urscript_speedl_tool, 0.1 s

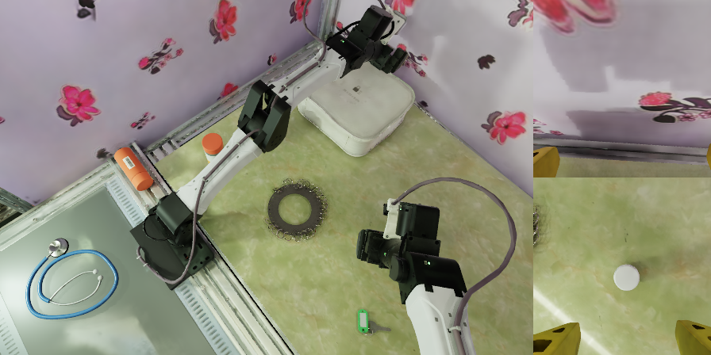R 243 722 168, 6 92 40, 99 0 -17, 59. L 322 706 713, 63 50 60, 69 0 -73, 89. Camera 837, 0 91 41, 100 0 0

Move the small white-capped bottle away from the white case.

speedl(in_tool([0.010, -0.001, 0.051, -0.01, 0.05, 0.01]), a=5) # right
rq_move(96) # right
speedl(in_tool([0.000, 0.000, 0.000, 0.00, 0.00, 0.00]), a=5) # left
rq_move(13) # left
